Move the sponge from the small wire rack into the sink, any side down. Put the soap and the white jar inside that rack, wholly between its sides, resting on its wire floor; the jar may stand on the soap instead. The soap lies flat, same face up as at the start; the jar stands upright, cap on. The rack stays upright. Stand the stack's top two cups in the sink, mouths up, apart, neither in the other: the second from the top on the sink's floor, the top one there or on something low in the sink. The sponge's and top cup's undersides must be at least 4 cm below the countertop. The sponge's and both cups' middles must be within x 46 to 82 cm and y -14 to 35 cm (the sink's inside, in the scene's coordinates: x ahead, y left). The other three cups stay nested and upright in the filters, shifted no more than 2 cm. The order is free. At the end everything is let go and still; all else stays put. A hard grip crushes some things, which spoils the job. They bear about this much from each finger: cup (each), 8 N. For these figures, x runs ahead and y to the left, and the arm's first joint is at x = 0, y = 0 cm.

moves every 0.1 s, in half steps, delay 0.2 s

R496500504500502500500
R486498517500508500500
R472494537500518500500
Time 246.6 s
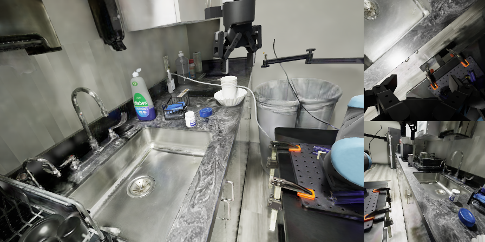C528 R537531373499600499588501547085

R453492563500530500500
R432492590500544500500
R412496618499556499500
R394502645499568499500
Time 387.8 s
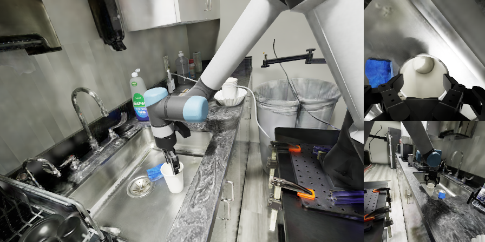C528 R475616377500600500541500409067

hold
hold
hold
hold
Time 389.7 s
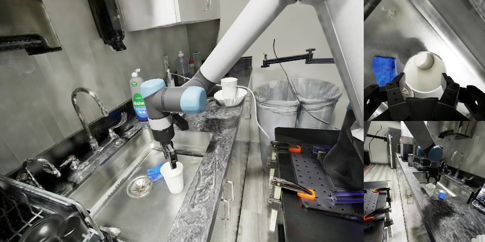C528 R475603378500600500541500409059

R504442499
R503472500
R500490500
hold
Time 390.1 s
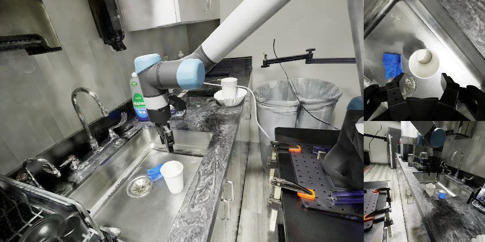C528 R475589377500600500541500409059

R499508501
R499510501
R499510501
R500510500
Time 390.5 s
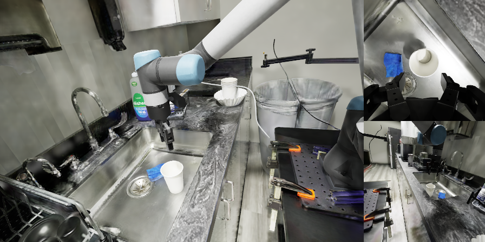C528 R475588377500600500541500409059

R500510500
R501508499
R501506499
hold
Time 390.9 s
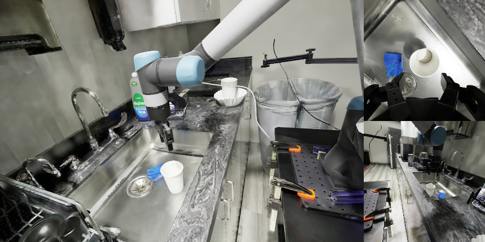C528 R475589377500600500541500409059

hold
hold
hold
hold
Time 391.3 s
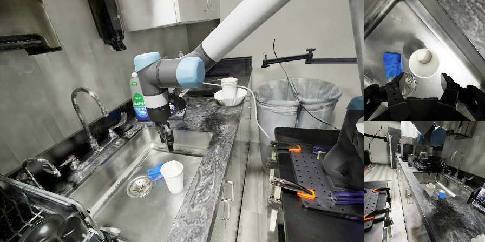C528 R475590377500600500541500409059

R503494514
R508488555
R520476614
R537462685
R564448755
R559454717
R589444758
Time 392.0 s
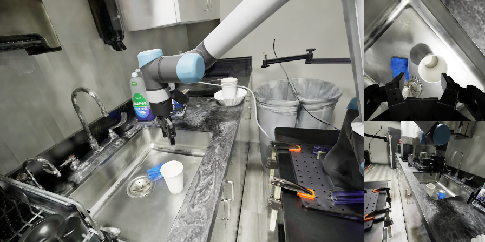C528 R478587392501600500541499409059

R574456693
R612446738
R591456681
R638444728
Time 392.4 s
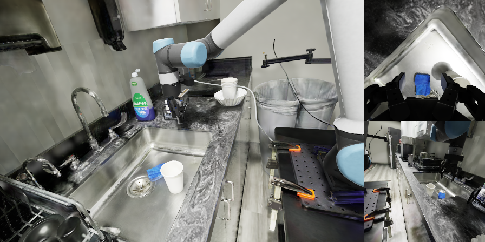C528 R487582420501600500541499409059

R612454674
R662442715
R631454664
R678442696
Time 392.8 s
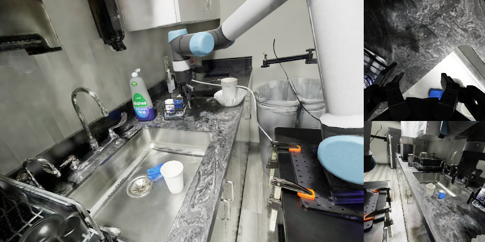C528 R501577443501600499541499409059

R640454648
R683444668
R713440672
R677450637
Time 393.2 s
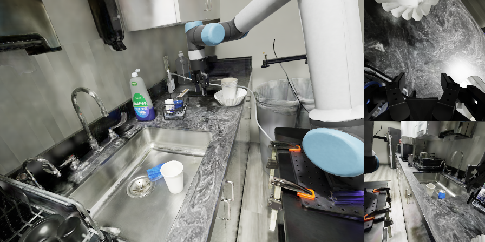C528 R520572464501600499541499409059

R688448628
R672452607
R645460583
R605468558
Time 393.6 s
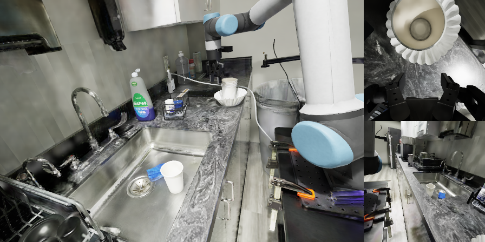C528 R542567481500600499541499409059

R565478536
R537484519
R520488511
R510490507
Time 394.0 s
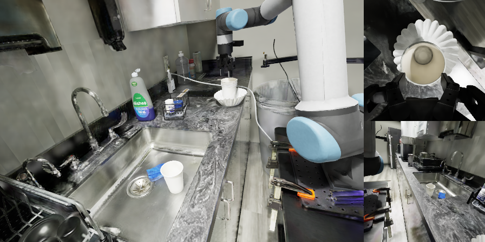C528 R554564488500600499541499409059

R507490504
R504490504
R501492501
R500496500
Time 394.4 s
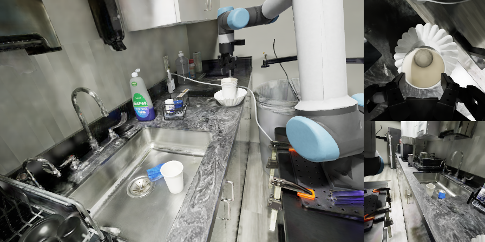C528 R555563488500600500541500409059

hold
hold
hold
hold
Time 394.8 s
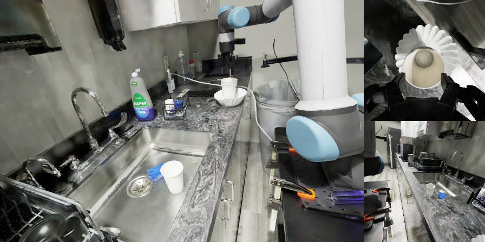C528 R555562489500600500541500409059

R503510500
R504516501
R507520501
R509524503
R509526503
R509526503
R509526503
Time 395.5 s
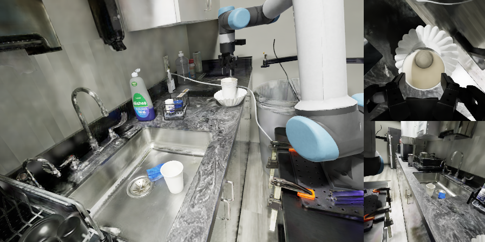C528 R556564489500600501541500409059

R509524503
R506522503
R504520501
R504520501
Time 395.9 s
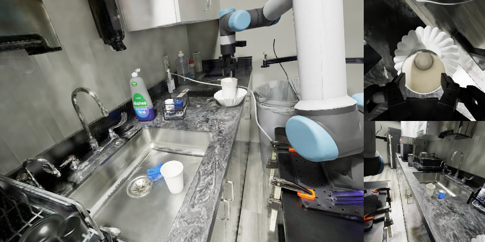C528 R557566489500600501541500409059

R503520500
R503520500
R503518500
R501518501
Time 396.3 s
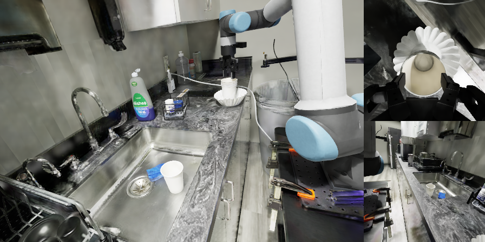C528 R557567489500600501541500409059

R501518501
R501518501
R501518501
R503518500
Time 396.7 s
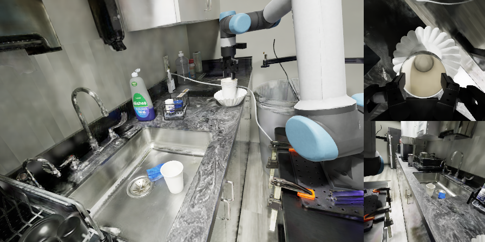C528 R557568489500600501541500409059

R503516500
R501516499
R501516499
R500518500
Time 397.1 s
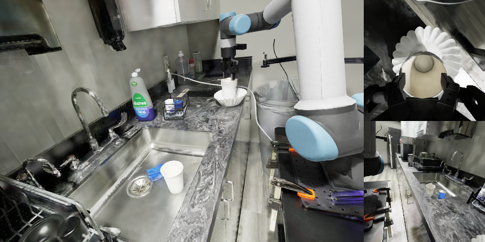C528 R557569489500600501541500409059

R501516501
R501514501
R500512500499500501508
R501510499499500501508
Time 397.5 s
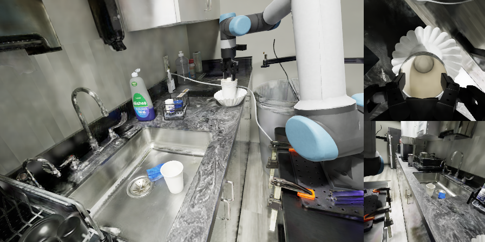C528 R557570489500600501541500409059

R501510499499500501508
R501508499497500500508
R500506500
hold
